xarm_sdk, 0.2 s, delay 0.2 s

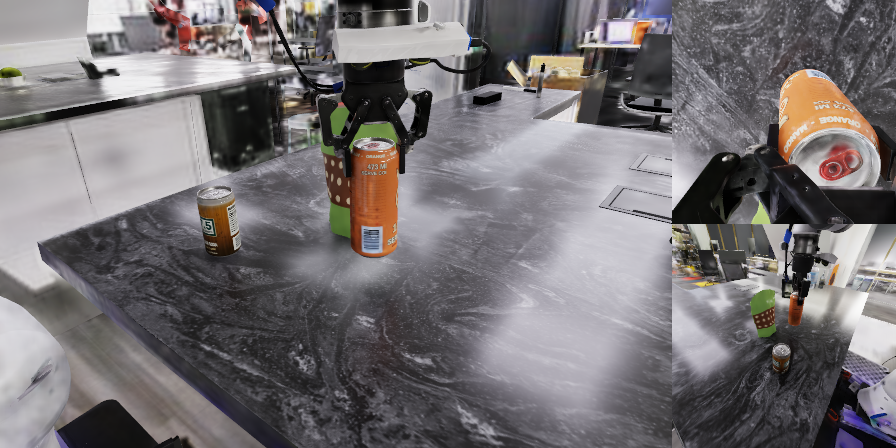R 478 -33 164, -1 -1 -100, -76 65 0, 67. Camera 14 -382 372, 66 60 -45, 66 -75 -3
arm.set_servo_cartesian([478.0, -33.0, 164.2, 179.9, -0.9, -130.7])
arm.set_gripper_position(638)

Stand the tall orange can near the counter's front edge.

arm.set_servo_cartesian([403.4, -3.8, 160.3, 180.3, 0.0, -122.4])
arm.set_gripper_position(250)
